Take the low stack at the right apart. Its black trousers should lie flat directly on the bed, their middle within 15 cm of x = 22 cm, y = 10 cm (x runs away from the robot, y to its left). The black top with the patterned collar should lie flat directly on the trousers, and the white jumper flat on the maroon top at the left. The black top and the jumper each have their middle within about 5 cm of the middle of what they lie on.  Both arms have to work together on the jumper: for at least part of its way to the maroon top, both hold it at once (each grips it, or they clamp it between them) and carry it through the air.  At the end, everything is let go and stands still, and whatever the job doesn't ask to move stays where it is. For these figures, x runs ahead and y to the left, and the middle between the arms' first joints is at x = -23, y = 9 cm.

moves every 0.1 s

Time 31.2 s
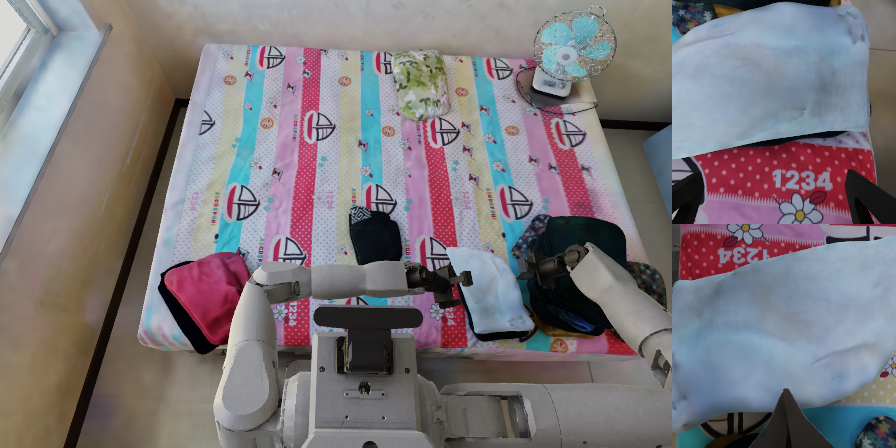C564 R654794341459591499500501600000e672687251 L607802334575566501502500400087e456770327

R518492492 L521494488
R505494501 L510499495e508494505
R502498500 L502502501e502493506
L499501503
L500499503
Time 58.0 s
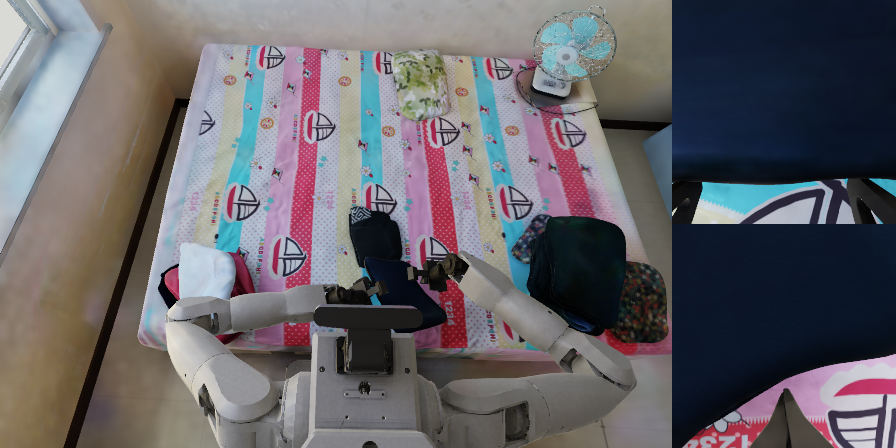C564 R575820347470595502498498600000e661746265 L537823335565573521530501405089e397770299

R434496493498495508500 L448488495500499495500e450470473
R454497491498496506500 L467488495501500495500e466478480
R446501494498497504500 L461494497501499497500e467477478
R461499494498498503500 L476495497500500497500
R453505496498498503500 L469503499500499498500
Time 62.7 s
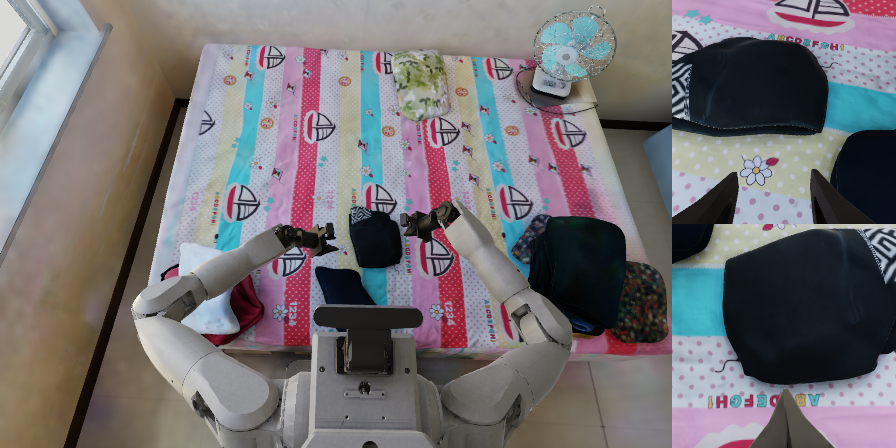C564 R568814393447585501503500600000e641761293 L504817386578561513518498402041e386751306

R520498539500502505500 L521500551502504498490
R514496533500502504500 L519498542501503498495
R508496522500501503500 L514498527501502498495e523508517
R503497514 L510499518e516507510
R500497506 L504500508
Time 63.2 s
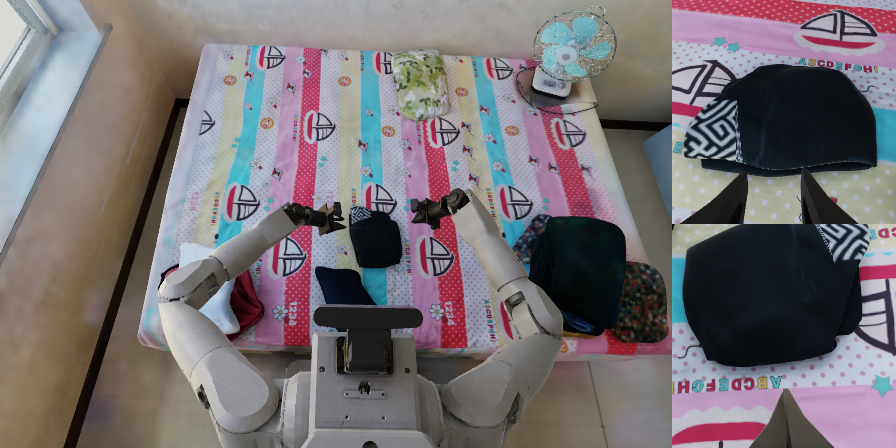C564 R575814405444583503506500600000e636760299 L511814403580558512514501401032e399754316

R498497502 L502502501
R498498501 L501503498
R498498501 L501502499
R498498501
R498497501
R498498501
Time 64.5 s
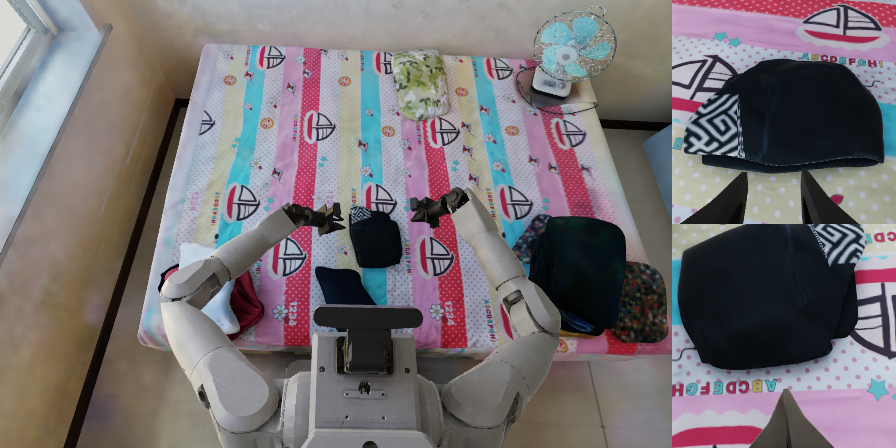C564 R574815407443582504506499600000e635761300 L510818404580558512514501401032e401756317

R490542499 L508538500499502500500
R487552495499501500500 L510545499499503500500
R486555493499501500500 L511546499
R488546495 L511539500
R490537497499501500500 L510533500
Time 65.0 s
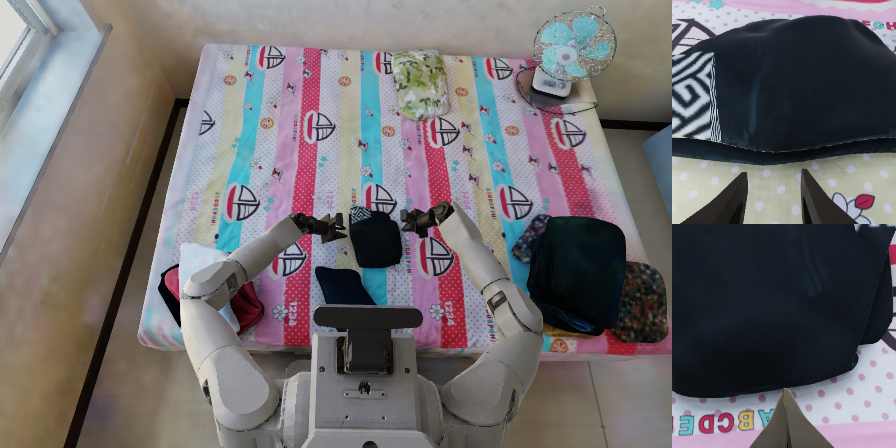C564 R569837406443582505508499600000e627768301 L513839404581559510511501401032e411764318

R493527499 L508523500
R494520499 L507517500
R495514499 L505511500
R496511499 L503508500
R496508500 L502506499
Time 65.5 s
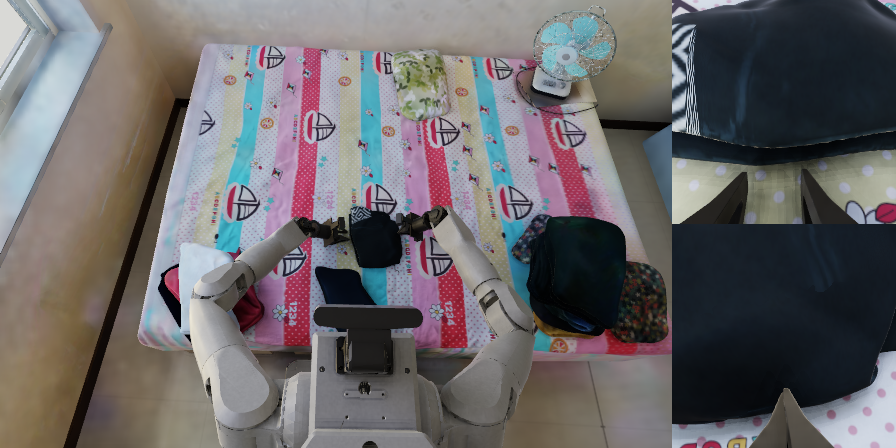C564 R566844406443582505509500600000e623771302 L515846404581558510511500401032e416767318

R495508499 L501506500
R489506498 L502504500
R484505498 L503503500
R479505498 L502503499
R474503496 L502503499
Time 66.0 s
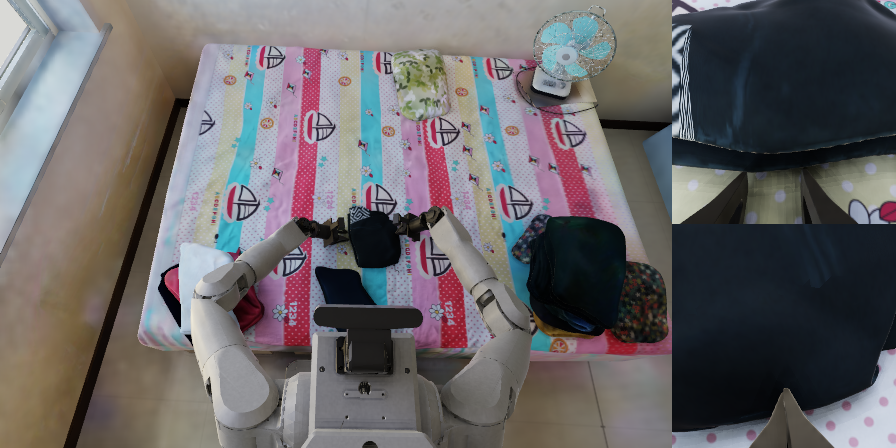C564 R563846407444583507510499599000e621772303 L515847404581558509511501401032e417767319

R476502495 L502502499
R480501496 L502502499
R483499496 L503500499
R484497496 L504496499
R485488496 L505487499
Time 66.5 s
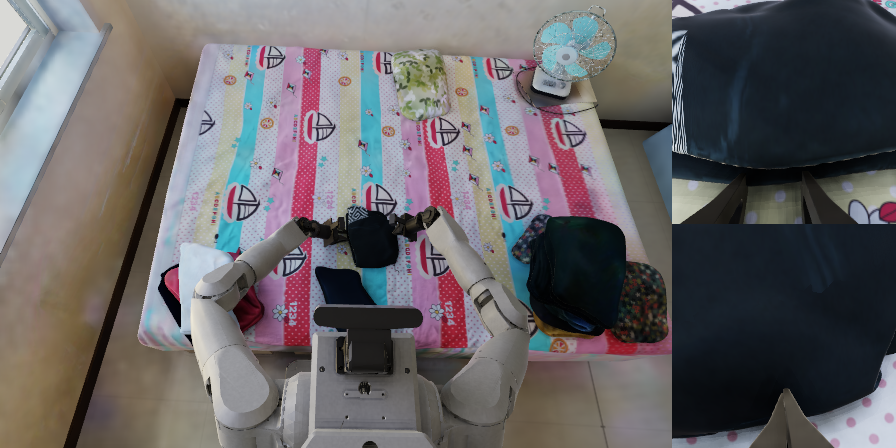C564 R561846407446584507511499599000e621772303 L515847404580559509511500401032e416767319

R485479496 L505477500
R486469496500498503500 L505466500
R489465496500499503500 L507458500501502497500
R491469498 L509458504502502496500
R492476500 L509463506502501496500
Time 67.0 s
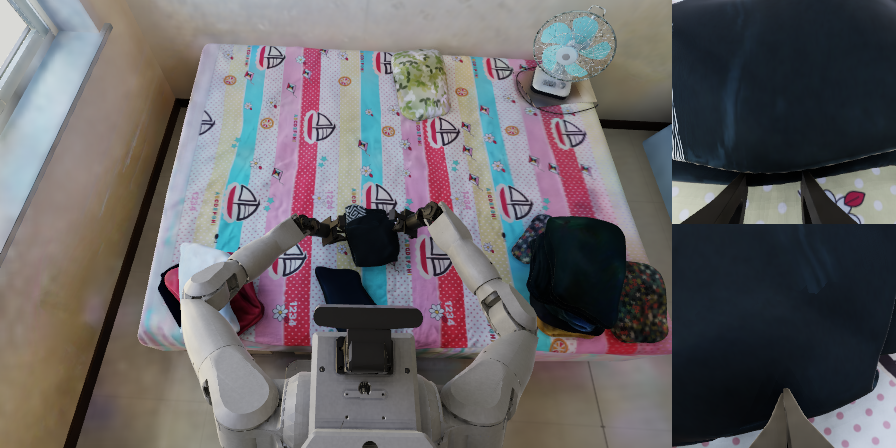C564 R560835406445583507511499599000e625770302 L513839402578562508511499401032e411763318

R491487499 L509476504501501497500
R490495496 L508485501501501497500
R491497496 L508489501501501497500
R491498496 L508489501501501497500
R492498496 L509488501501501497500
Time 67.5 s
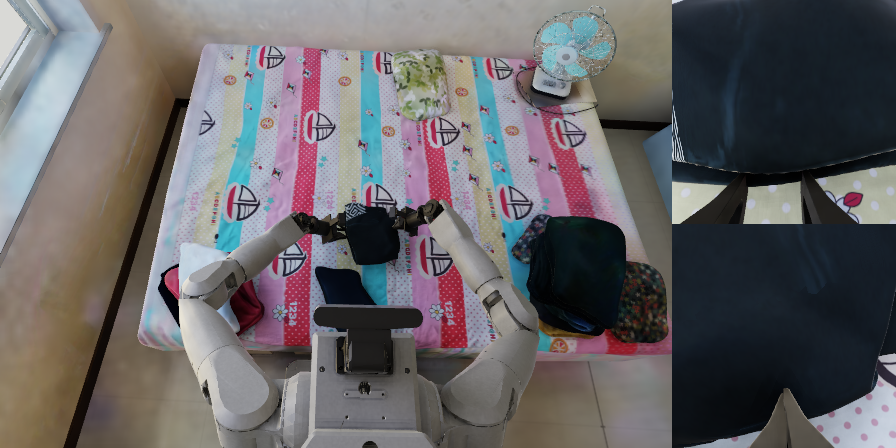C564 R559832407445583507511499599000e626769302 L513837402578562508511499401032e409762318

R493499497 L509488501501501497500
R494499498 L509489501501501497500
R495499498 L509490501501501497500
R495499498 L509490501501501497500
R495499498 L509490501501501497500
R495499498 L508490501
R495499498 L509490501
R495499498 L508490501
R495499498 L509490501
R495499498 L509491501
R495499498 L509491501
R495499498 L509490501
R494493495 L507484498
R492487491 L506478494
R488475481 L501466484501500497500
R484468473499498501500 L498458476
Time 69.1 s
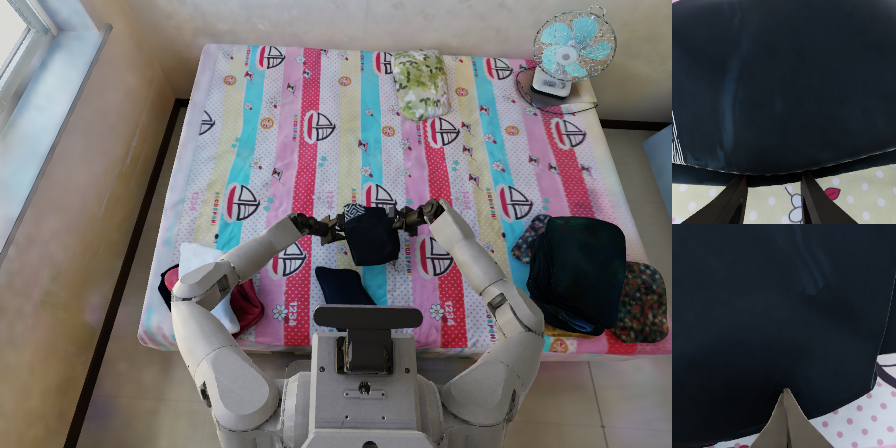C564 R557825403445583507511498599000e629768300 L512830398578562508511498401032e403760315

R481469464499496502500 L494459466501499497500
R479474461500496502500 L492463462501498497500
R477484454499495502500 L490472455501498497500
R475492450498494502500 L489480450501497498500
R473499446498494502500 L487488446500497498500
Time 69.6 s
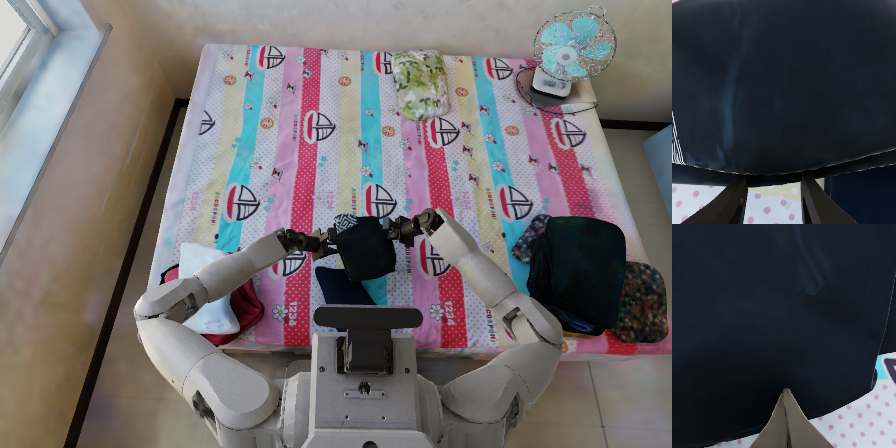C564 R549814385445583505506497600000e638765291 L504819378577562513517500402032e384753301

R473503444498494501500 L487492444500497497500
R472506443498493501500 L486494443500496497500
R473506443498493502500 L487495442500496497500
R474510447498493502500 L489499448501497497500
R477513452498494502500 L491502453501497496500
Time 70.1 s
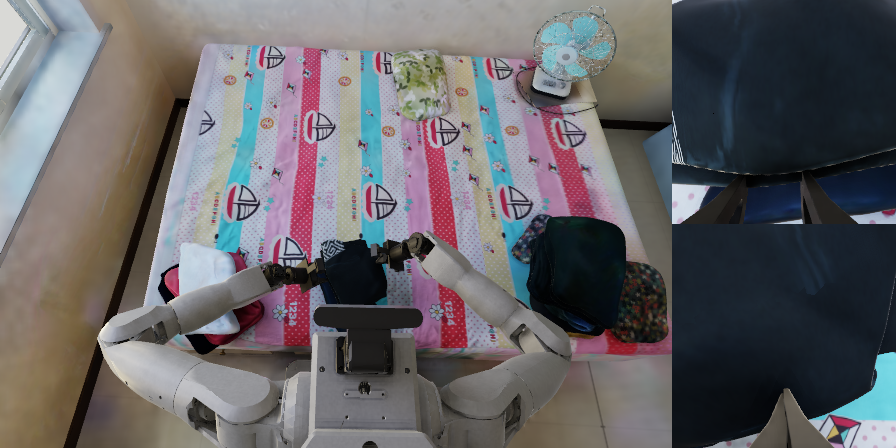C564 R538817363445583500497498600000e642767283 L494821351576562519525499403032e370747283

R480518460498495501500 L494507462501498497500
R483520464498496501500 L496509468501499497500
R487520474499497501500 L500509479502499497500
R488519480499497502500 L502508485502499497500
R492517487499497502500 L504506493502500497500
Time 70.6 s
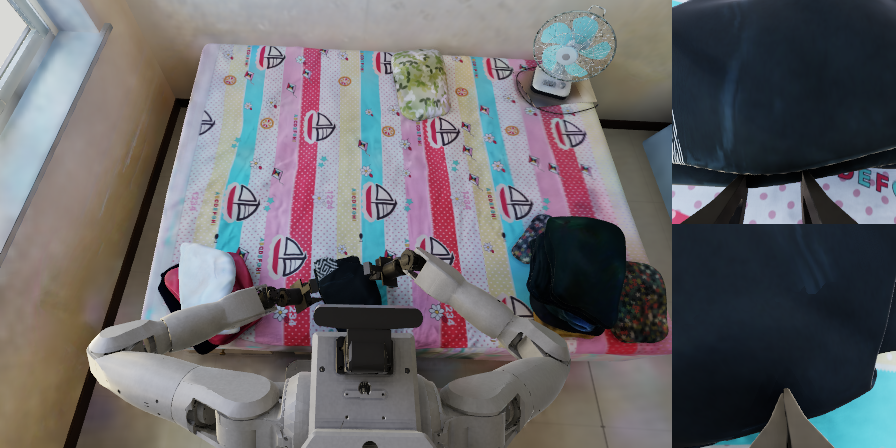C564 R533826351445583497493499600000e642769278 L489829338575562522529499404032e366746275

R494515491 L505505498502501497500
R501510496 L499501501502501497500
R509506499 L494497500502501498500
R515501500 L487494498
R522499503 L480492498
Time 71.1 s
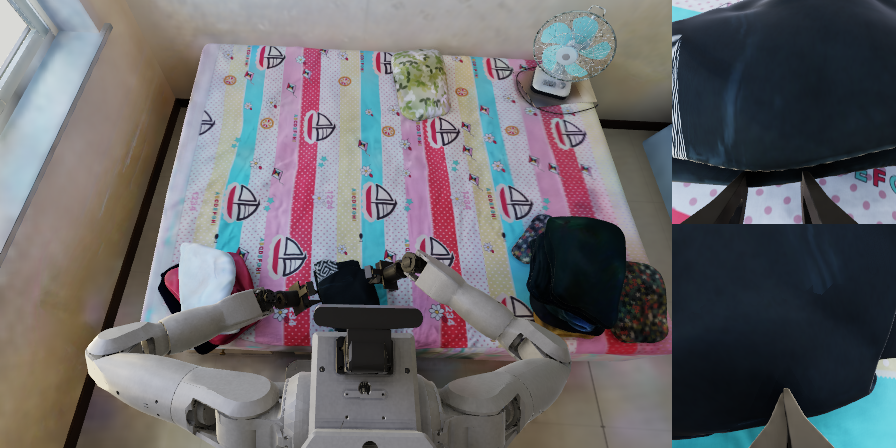C564 R534827349442581493489501599000e643769277 L488829337578558522528499404032e365744273

R524484507502501498500 L481479498
R523469509502502497500 L480466499
R521458510502502497500 L482455500
R520453513503502497500 L483452501
R519453513503502497500 L484454500
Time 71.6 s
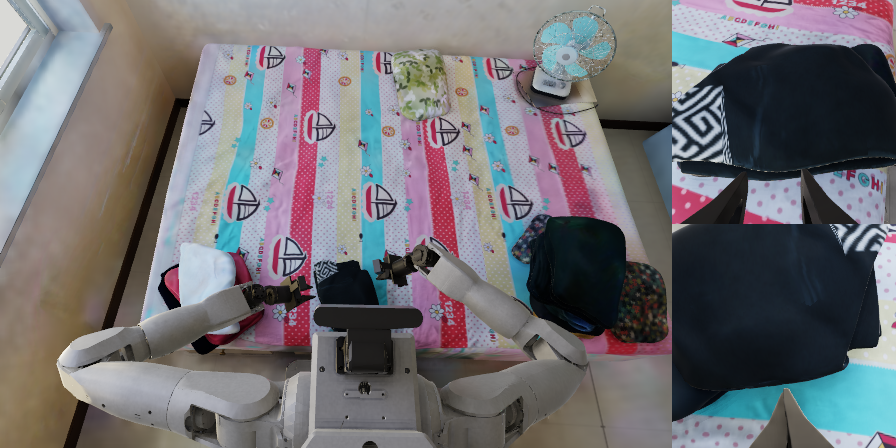C564 R539808348441580491488502599000e649761277 L483809336579557522527499404032e359733268

R518456512503503497500 L484456500
R516470510503503497500 L487470500
R514482509503502497500 L488482501
R512495508502502496500 L492494500
R510501509502502497500 L493501500
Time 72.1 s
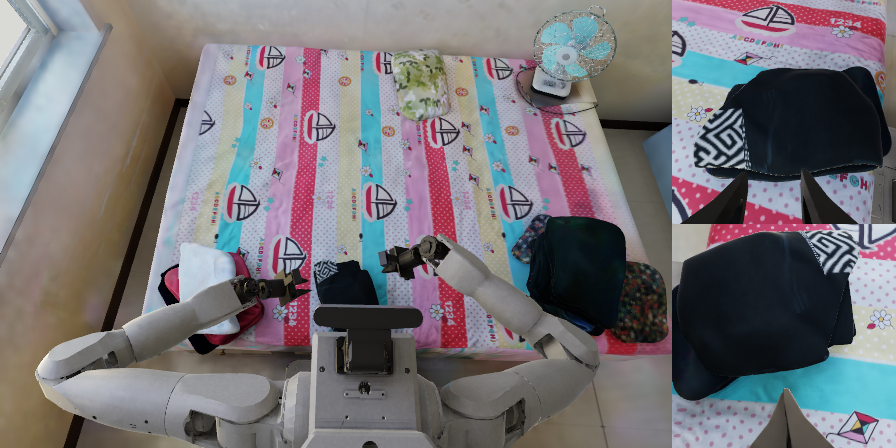C564 R541795349441580493489501599000e652756278 L480795337579557523527501404032e356725264

R509503508502502497500 L494503500
R509504509502503497500 L494504500
R509504509502502497500 L494504501
R509503508502502497500 L494504501
R506502506 L495503500
R504501504 L497502500
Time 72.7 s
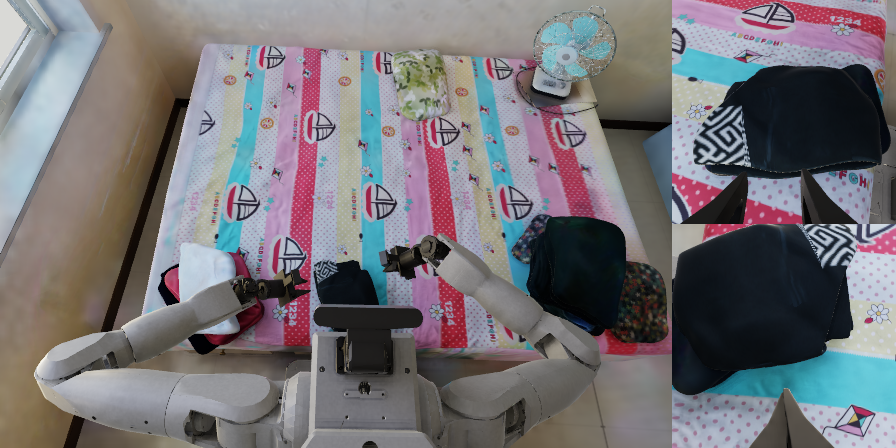C564 R542796350443582494489500599000e652755278 L480796337578558523528500404032e356724263

R502501503 L498501500
R502501502
hold
hold
hold
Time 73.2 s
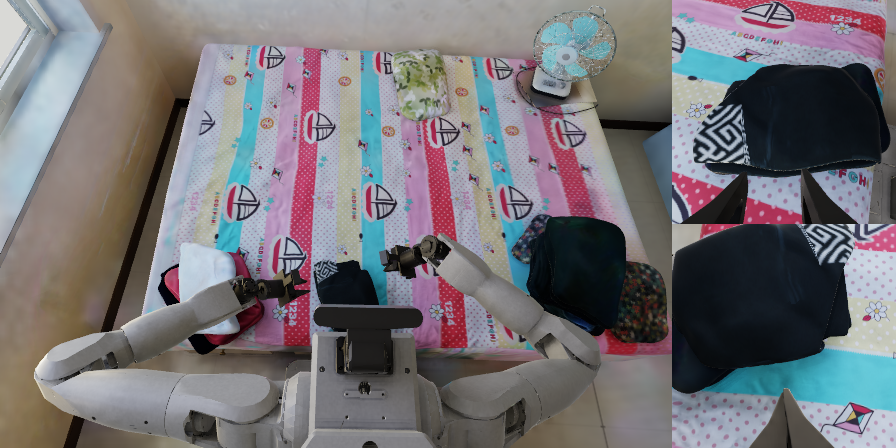C564 R543796350443582495490500599000e652755278 L479796336578558523528500404032e356724263

hold
hold
hold
hold
hold
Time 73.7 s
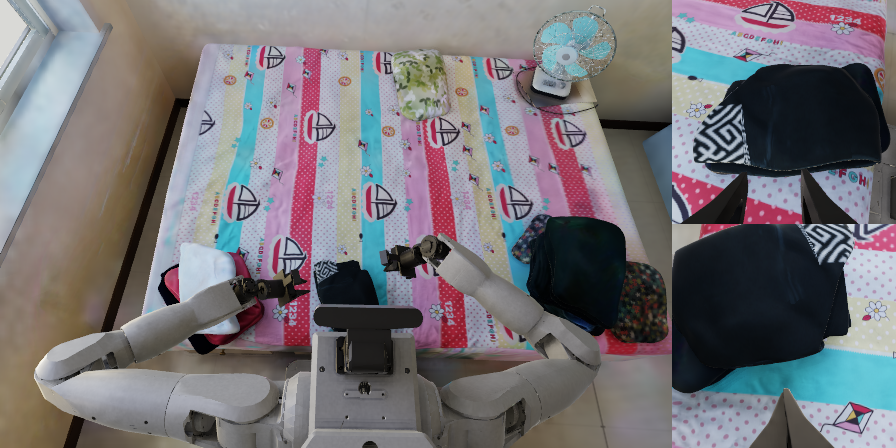C564 R543796350443582495490499599000e652755278 L479796336578558523528500404032e356724263

hold
hold
hold
hold
hold
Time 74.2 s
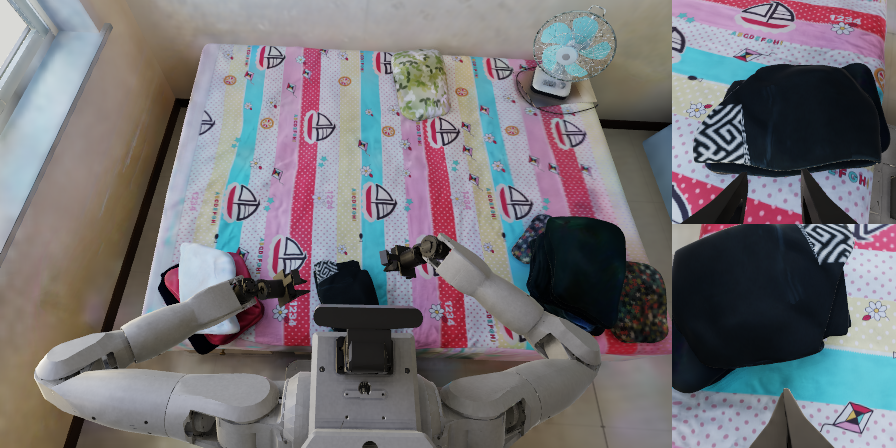C564 R543796350443582495490499599000e652755278 L479796336578558523528500404032e356724263

done
